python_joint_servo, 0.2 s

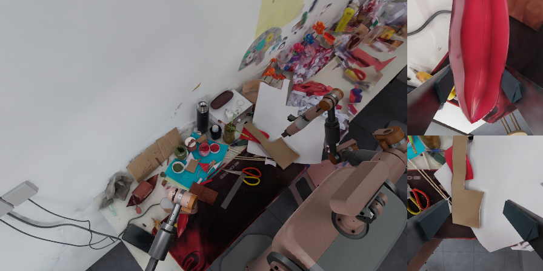R joints 121 -73 -79 -120 21 135 1, 380 -416 173, 30 1 -95, 0 -100 -1, 78. L joints -126 -72 151 -104 -43 100 -21, 447 223 72, 1 -9 -100, -71 -71 5, 53. Camera 106 402 1299, 40 -36 -84, -67 -74 0
right.servo_j([2.107, -1.266, -1.386, -2.100, 0.368, 2.358, 0.011])
right.gripper.move(0.078)
left.servo_j([-2.202, -1.251, 2.633, -1.820, -0.744, 1.739, -0.365])
left.gripper.move(0.053)

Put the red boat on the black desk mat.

left.servo_j([-2.162, -1.154, 2.739, -2.003, -0.831, 1.733, -0.425])
left.gripper.move(0.050)
